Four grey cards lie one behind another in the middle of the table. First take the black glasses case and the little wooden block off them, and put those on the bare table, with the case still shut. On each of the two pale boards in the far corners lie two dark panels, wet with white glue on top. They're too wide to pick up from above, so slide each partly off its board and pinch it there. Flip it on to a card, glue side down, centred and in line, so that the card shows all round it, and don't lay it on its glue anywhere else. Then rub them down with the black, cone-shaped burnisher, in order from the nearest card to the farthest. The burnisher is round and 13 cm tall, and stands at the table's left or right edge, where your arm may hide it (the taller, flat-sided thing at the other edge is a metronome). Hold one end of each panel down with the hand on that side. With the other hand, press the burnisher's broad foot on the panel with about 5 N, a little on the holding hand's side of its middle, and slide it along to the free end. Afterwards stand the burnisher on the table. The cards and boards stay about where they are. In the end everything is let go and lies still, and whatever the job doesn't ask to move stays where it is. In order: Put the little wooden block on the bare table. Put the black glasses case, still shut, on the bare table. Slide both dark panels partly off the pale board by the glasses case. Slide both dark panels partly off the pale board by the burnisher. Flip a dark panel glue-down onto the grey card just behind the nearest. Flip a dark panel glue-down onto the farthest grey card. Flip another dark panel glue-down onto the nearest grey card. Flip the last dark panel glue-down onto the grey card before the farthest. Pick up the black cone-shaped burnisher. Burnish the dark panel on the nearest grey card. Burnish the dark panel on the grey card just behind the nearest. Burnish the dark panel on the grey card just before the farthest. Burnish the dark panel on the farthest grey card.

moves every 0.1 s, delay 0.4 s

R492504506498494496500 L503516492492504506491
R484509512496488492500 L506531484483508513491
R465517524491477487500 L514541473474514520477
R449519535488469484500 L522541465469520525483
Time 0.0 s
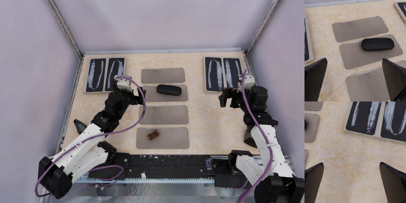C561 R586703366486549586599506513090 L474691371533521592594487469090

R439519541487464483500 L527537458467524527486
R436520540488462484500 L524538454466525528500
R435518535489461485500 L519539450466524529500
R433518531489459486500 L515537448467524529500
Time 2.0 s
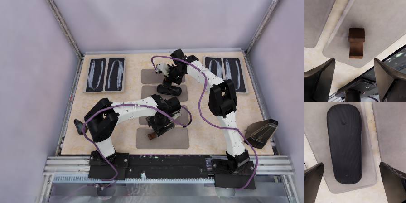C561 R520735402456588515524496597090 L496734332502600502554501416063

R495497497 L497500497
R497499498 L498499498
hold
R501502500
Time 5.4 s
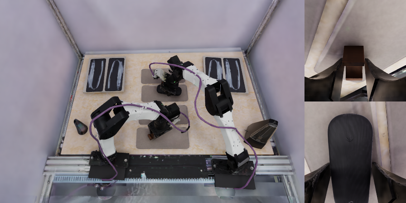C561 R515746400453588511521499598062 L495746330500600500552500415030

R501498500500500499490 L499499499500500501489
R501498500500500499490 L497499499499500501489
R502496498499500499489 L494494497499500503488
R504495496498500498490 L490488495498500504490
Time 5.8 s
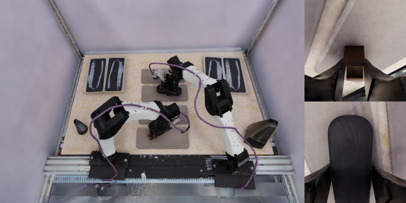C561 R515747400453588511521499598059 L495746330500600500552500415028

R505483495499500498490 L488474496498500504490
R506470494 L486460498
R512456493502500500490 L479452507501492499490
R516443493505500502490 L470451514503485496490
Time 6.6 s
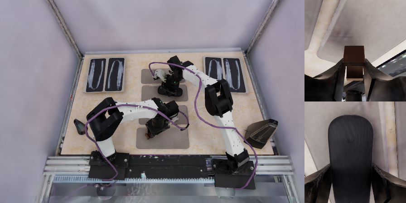C561 R517745397455589507521503598057 L490738330498600498554500416027

R566482465507505502490 L417499502499456501490
R562486458506504502490 L419501501501455500490
R557486453506503503490 L430509498503460499490
R554486450506503503490 L439516497504466499490
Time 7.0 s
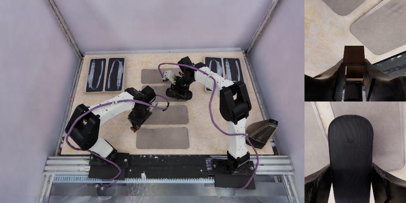C561 R531735385456589510526502597057 L469731338501600501581500442027

R551487445505502503490 L464528491502480500490
R549489442503502503490 L483535491502491499490
R546492440503502504490 L496531491501498499490
R544495437503502504490 L500524492500500499490
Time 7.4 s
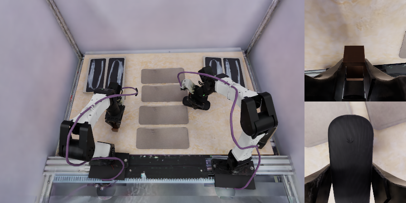C561 R555734365459590513535502594057 L440733338500600501600500495027

R536503446504503503490 L500513499
R528510457505503503490 L500507503
R514522470504500503490 L500503503
R505532478502499503490 L500502503
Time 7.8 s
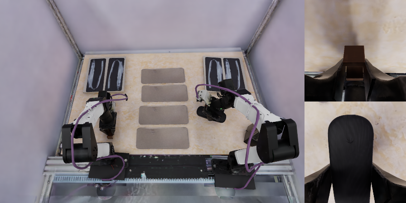C561 R570732350460590519541499591057 L436742333500600498600500502027

R498530484500497503490
R496523490500497503490
R497509499502498503490
R497503503503498503490
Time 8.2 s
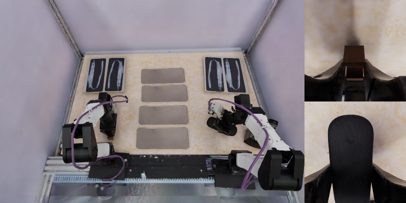C561 R580738334461589523548498588057 L436744333500600500600500502027

R497499504503498503490
R497499503502498503490
R497499501501498503490
R497499501501498503490
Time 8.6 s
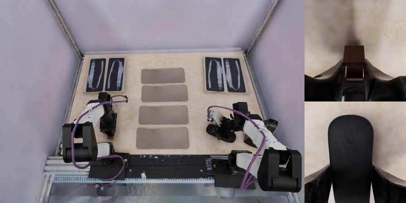C561 R580744330461590521547500588057 L436744333500600500600500502027

R497499500501498503490
R497499500
hold
hold
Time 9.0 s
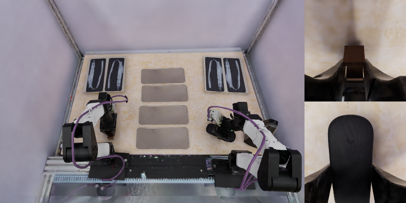C561 R580744331460589522546499589057 L436745333500600500600500503027

hold
hold
hold
R501503502501501499490 L500503501
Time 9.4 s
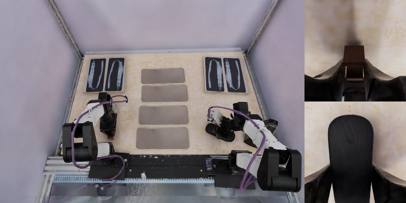C561 R579744331458588522545499589057 L436745333500600500600500503027

R501505505502501499490 L499506503502500500490
R501509503 L499509502501500501490
R502511502500501499490 L499510501
R502509500 L500506502
R502505500 L500504501500500500490
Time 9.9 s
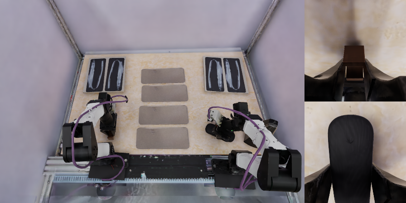C561 R579744331458588522545499589057 L436745333500600499600500503027

R501501502500501500509 L500503501500500500508
R501500502 L500503501
R501501500500501500519 L500503499500500500519
R501501499499500500518 L500503498499500500518
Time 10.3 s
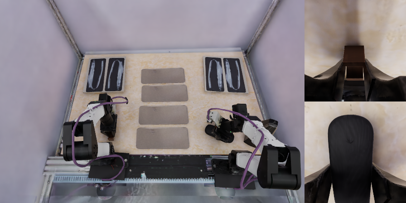C561 R579747331458588522545499589057 L436747332500600499600500503027

R500498494496501500524 L500497494497500500523
R500495489494501500512 L500489492495500500510
R501479495494501499508 L501473500497500500507
R502463505497502499500 L501457510500500500500
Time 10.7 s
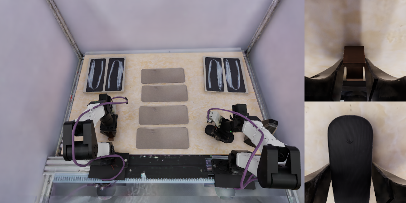C561 R579747331458588522545499589067 L436747332501600499600500503038

R507450530503507498500 L499449537508501500510
R511447547506512497500 L498449554514501500510
R516458564506520497500 L495459573518500499526
R521469577505526496500 L493469585520500499520
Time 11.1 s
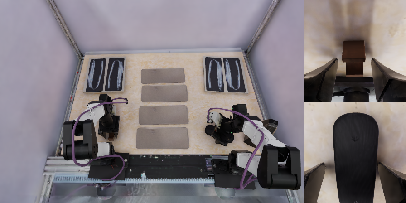C561 R579745330457588519545502589085 L436745331501600494600499503054

R526481588506530496505 L490479594521499499520
R529484596509532496505 L489482602525500499508
R531485600511533497500 L488484607527500500505
R531486601513534498500 L487484609528500500500
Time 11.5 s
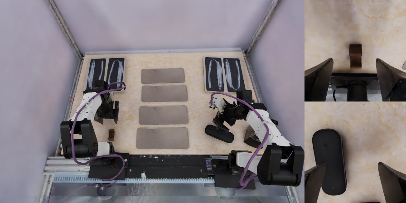C561 R580730348460586531554495584085 L434730351501599510600499503082

R531486602514535500500 L486484610528500500500
R531487601515535501500 L485484610529500500500
R532486602516536503500 L484482610529500501500
R533484602517536504500 L484480610530501501500
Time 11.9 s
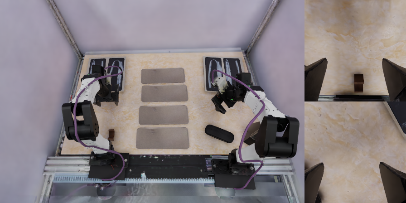C561 R586729375470585544574491567090 L431729378501596528600498504089

R534483602519536506500 L483478611531501502500
R534482602520536507500 L482477610531501502500
R534483600520536509500 L481477608531501503500
R534483599521536510500 L480476607531501503500
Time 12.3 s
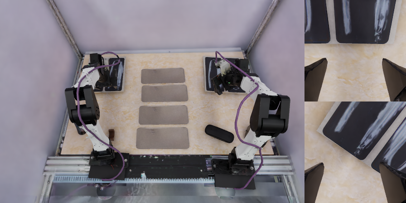C561 R592730403482579558590489543090 L426730407501589546600497504089

R533487592520532510500 L481480599528501503500
R531490585519529509500 L482482592526500503500
R526496568514521506500 L487488575520500502500
R521500555510516503500 L492493561515500502500
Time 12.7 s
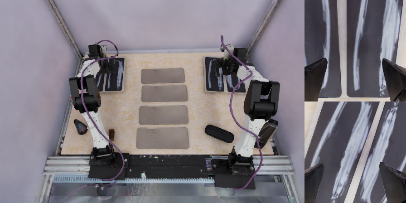C561 R598730432494569572599493515090 L420731436500576565600497503089

R517502541507511500500 L497495548511501501500
R515503533506509499500 L499495541510501501500
R513504523504508499500 L501495531508501501500
R512504517503507499500 L502496523506501501500
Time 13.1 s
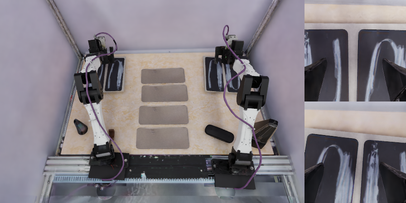C561 R602733453501560580600500498090 L416734456498567575600499503089

R511501512503507499500 L503493517505501500500
R511497510503507498500 L504490514505501500500
R511493508503507498500 L504487512506501500500
R511490508504507498500 L504486511506501500500
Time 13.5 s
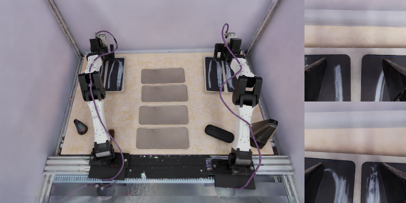C561 R604737462503557582600501496090 L414738466498563578600499503089

R510489506504507498500 L504486510506501500500
R510490506504507499500 L504486510506500501500
R510490506503506499500 L504486510506500501500
R511490506503506499500 L504486510505500501500
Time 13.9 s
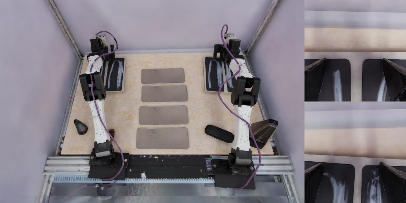C561 R604739463503557582600501495090 L414740468498563578600499503089

R509490506503506498500 L502487509505500501500
R507494503502505499500 L501487508505500500500
R505498501501503499500 L501490507504500500500
R502499501 L501493505
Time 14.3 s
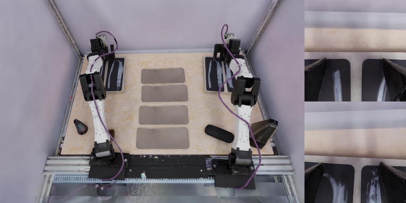C561 R605738464505557582600501494090 L414739468498562578600499503089

L501495503
L501498501
L502502499
L502503499
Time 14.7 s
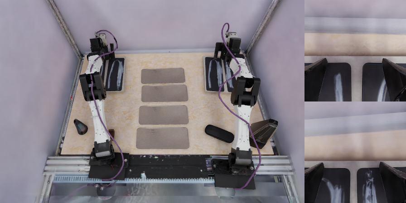C561 R606737465509556583599500489090 L414737470498560580600500503089

L501503499
L501503499
L500503498
L500503498
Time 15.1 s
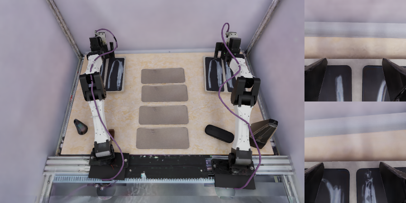C561 R607737465509555583599500489090 L414736471498558581600500503089

L500502499
L500502499
L500502499
R500504500 L500505499
R500506500 L501508500
R501512500 L501514500
R502518500498500500500 L501520500498500500500
R502524497496500501500 L502523498497500500500
R501529494494500501500 L502526495495500500500
R501528491493500501500 L502525492494500499500
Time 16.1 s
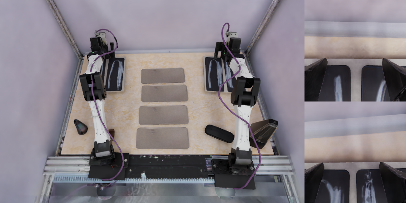C561 R607737465509554583599500489090 L414737471498559581600500503089

R500528489491499501500 L502531488491500499500
R499542483487499501500 L503545483487500498500
R498556477483499502500 L503558477483500498500
R497573469477500502500 L504574469478499497500
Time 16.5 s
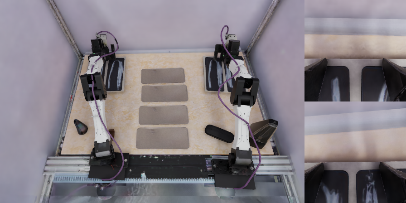C561 R607742465509556583599500489090 L414740471498560580600499503089

R496590462472500503500 L506589460472499496500
R496605454467500503500 L506603452467499495500
R494619445461499504500 L507616443463499495500
R494626435458500504500 L508622434460499494500
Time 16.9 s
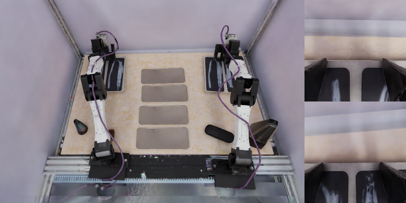C561 R607742466509555583599500489090 L414740472498559581600500503089

R492631424453500505500 L508625421455498494500
R492632414450500505500 L508627414452498493500
R491635408449499505500 L507631408450498493500
R490635404449499505500 L508630404450498493500
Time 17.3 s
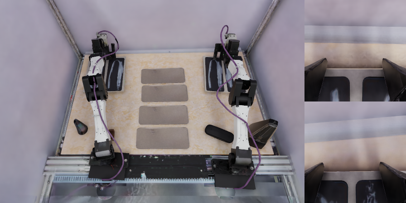C561 R608743470509552585599500489090 L414742475498557582600500503089

R490633401449500505500 L509630400450498493500
R490633397448500505500 L510626397451498493500
R489632394446500506500 L510626394449498493500
R489632391445499506500 L510626390448499493500
